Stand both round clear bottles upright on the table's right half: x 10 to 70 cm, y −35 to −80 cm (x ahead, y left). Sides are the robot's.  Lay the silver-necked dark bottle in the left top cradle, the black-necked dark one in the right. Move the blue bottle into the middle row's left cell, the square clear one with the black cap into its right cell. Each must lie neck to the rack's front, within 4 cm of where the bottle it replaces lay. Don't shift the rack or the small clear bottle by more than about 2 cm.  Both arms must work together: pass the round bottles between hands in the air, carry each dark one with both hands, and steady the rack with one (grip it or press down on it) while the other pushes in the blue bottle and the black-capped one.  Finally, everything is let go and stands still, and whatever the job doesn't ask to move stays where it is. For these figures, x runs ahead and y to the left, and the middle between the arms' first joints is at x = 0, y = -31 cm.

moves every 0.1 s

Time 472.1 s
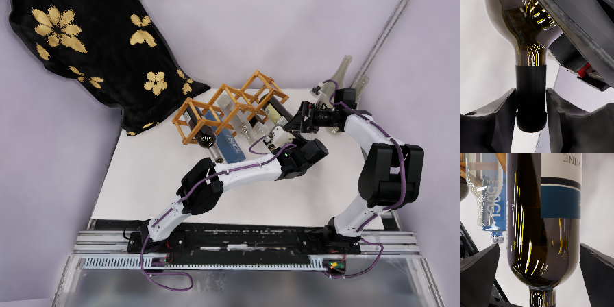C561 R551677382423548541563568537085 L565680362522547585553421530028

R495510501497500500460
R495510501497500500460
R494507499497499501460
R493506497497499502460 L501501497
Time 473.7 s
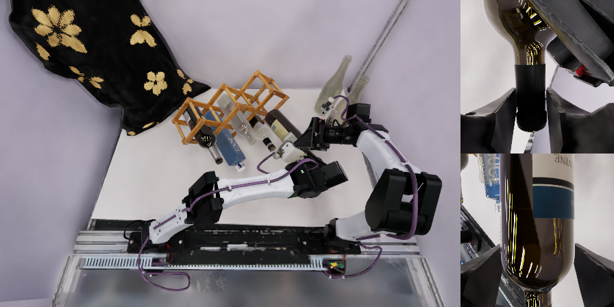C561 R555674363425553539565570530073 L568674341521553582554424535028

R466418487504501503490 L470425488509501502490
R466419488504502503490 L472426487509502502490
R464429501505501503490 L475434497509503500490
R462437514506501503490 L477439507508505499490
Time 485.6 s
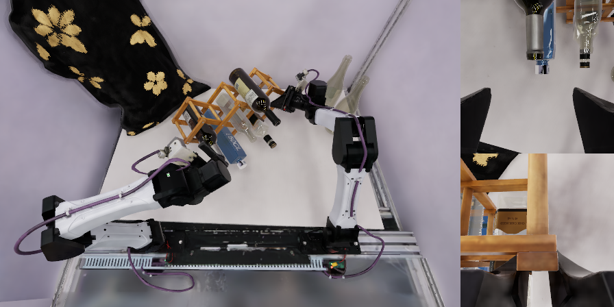C561 R538687423426529561559572536019 L480661331498558581572444542084

R505499479497503500490
R503499483497502500490
R501499486497501500490
R500499488
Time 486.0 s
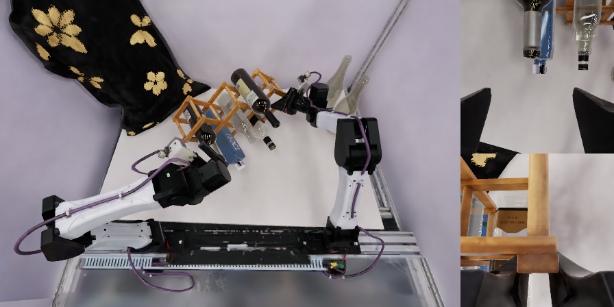C561 R540687421428530563560572535019 L480661331498558581572444542084

R500499489
R500499489
R500499489
R499499490
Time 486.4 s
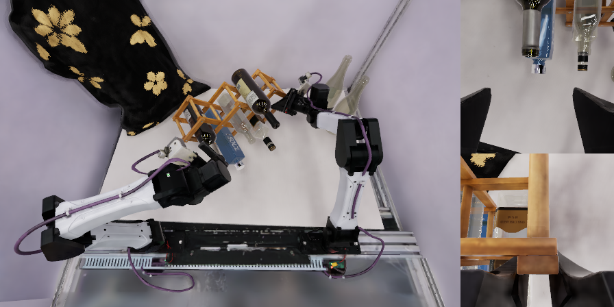C561 R540687420429530563561572534019 L480661331498558581572444542084

R499499493
R499499495
R499498497
R499499497
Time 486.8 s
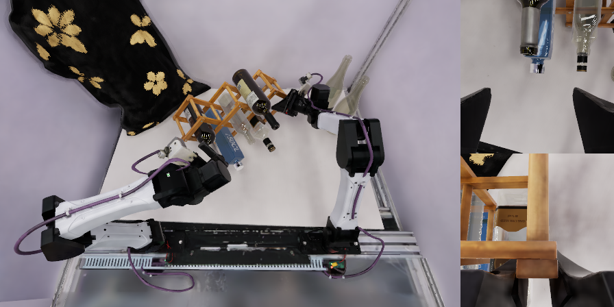C561 R541688419429531563561572532019 L480661331498558581572444542084

R499499498
R498498499
R498498499
R498498499
R499498499
R499498500
R498499500
R499498500
R499499500
R499499500
R499499500500499501540
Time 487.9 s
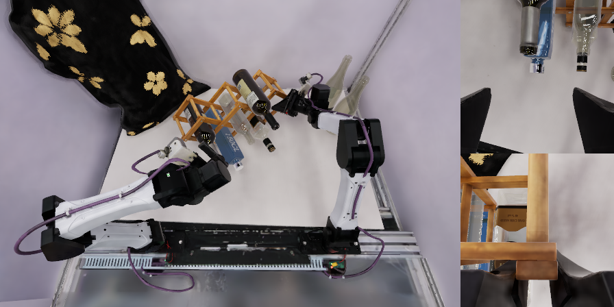C561 R541688419429532563561573532020 L480661331498558581572444542084

R499499500500499501540
R499498500501499501539
R503498507503504499506
R505499510503505498500
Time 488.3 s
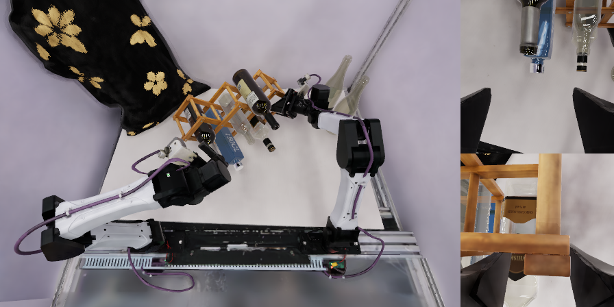C561 R539687416425531558557575533060 L480661331498558581572444542084

R506499510503505497500
R505499510503505497500
R504499509503504498500
R512495497503502498500
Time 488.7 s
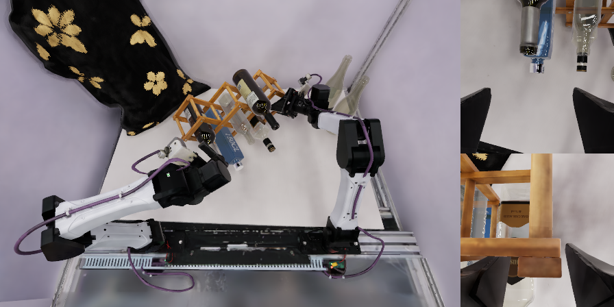C561 R540688417427532561559574532060 L480661331498558581572444542084

R519491484503499499500
R526487464501499499500
R531484449
R522485437499497498500
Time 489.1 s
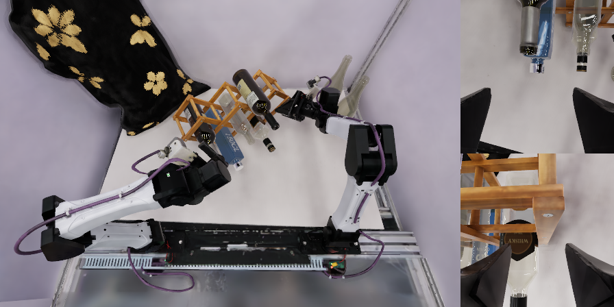C561 R547683408429531563560573531060 L480661331498558581572444542084

R508488430498495498500
R494495425495494497500
R487501422492494498500
R483504424490495498500
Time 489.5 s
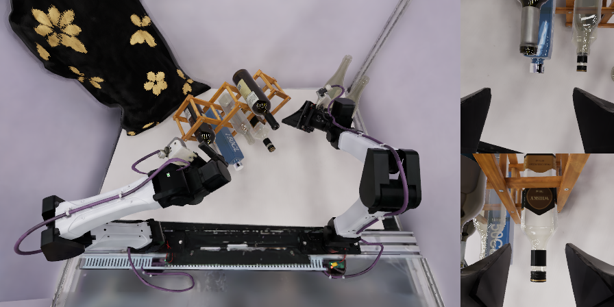C561 R549675388430532563562572532060 L480661331498558581572444542084

R478505426490495497500
R470506432490497497500
R465508437489499496500
R457509446489500496500
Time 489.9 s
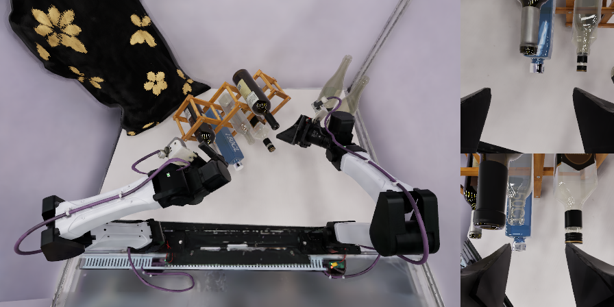C561 R541671370428534561562570534060 L480661331498558581572444542084

R452509454488502497500
R447510463488503497500
R445513469487504496500
R444513473488504496500
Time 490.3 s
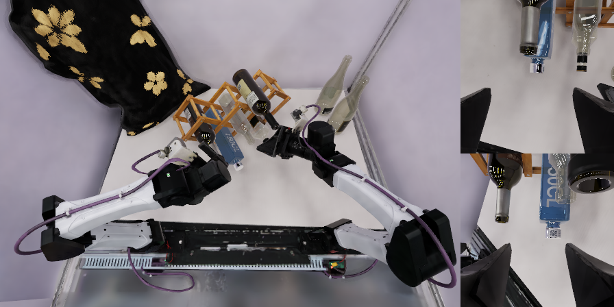C561 R520667353425537555561570536060 L480661331498558581572444542084

R443511476489504495500
R440504482492503496500
R436501488494502497500
R444511498494501496500
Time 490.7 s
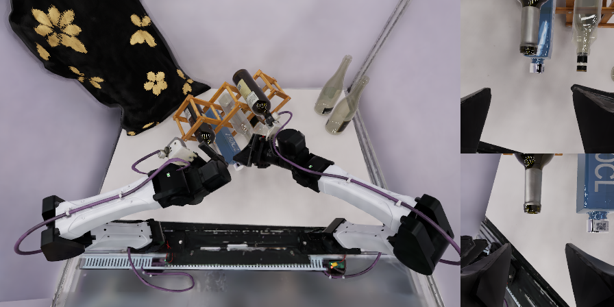C561 R500666344424541550561571535060 L480661331498558581572444542084

R454520505495500496500
R473519510496501496500
R485513509498502498500
R492505506
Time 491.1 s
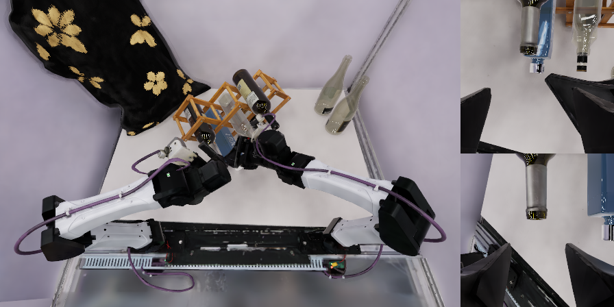C561 R493671345426546549564570532060 L480661331498558581572444542084

R493501504
R493502503
R493503502
R494504502
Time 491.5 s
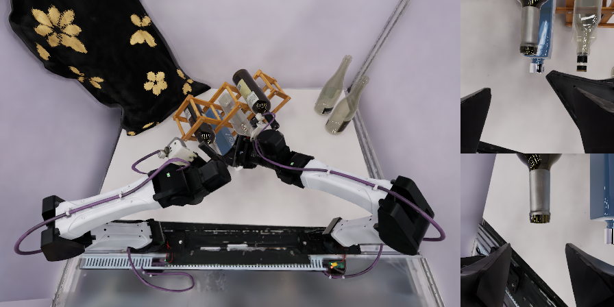C561 R492670346426545550564570532060 L480661331498558581572444542084

R496505501
R499504500
hold
hold
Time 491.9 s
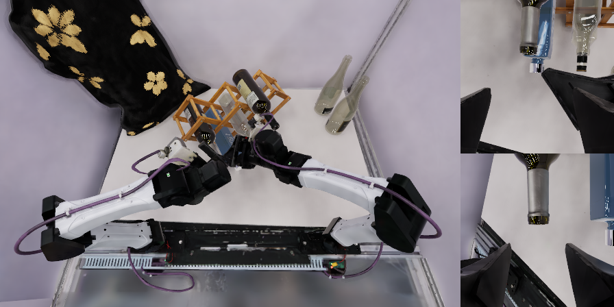C561 R491671346426546549564570532060 L480661331498558581572444542084

hold
R489503508501500501500
R479506517
R469514524
R467519526
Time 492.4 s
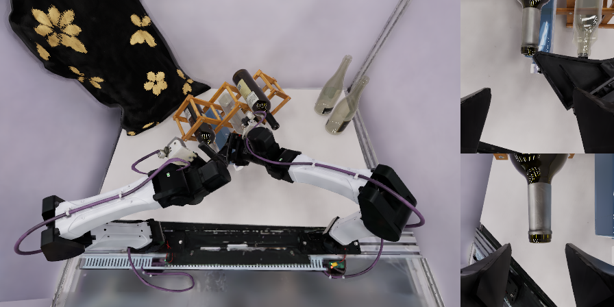C561 R485675351426546549565570531060 L480661331498558581572444542084

R474516520
R480509514501500501500
R488502509
R491499506
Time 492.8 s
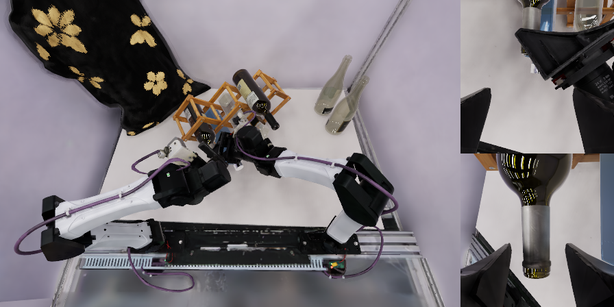C561 R479679355426546549565570531060 L480661331498558581572445542084

R495499504
R498501502
R499501501500500500460
R500501501500500500460
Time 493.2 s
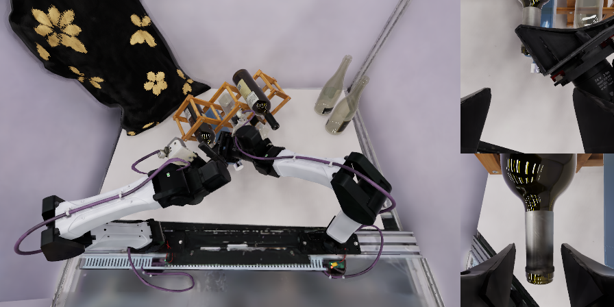C561 R478679356426546549564570532051 L480661331498558581572445542084

R500501500500500500460
R500501500500500500474
R500501500500500500474
R500501500500500500474
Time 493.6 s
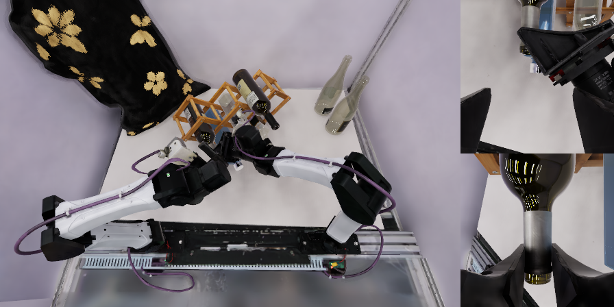C561 R478679356426546550564570532027 L480661331498558581572444542084

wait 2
R504500492
R509500484500501500490
R515501473
R521500461
R525499454
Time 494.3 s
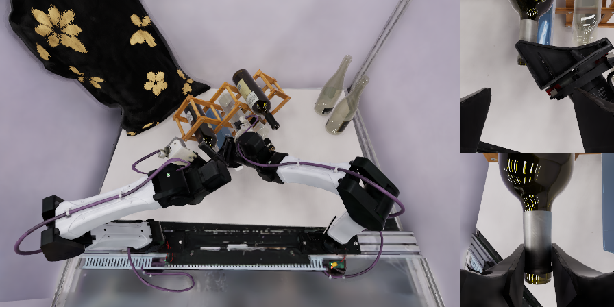C561 R480680352427545551564569532027 L480661331498558581571444542084

R526499454498501499490
R525499455
R525500456
R523499456499499499490 L510508501500503498500
